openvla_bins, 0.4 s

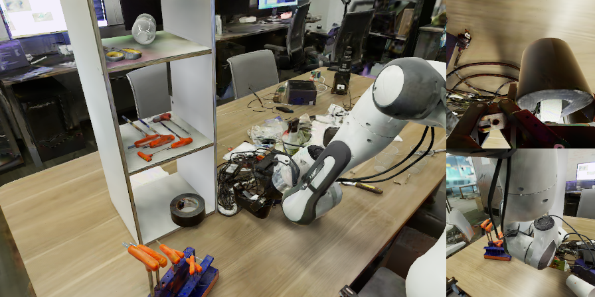R 124 191 1086, -37 52 77, -67 43 -61, 62. Camera 836, 0 -85 -53

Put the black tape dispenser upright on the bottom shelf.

128 127 128 128 128 128 72
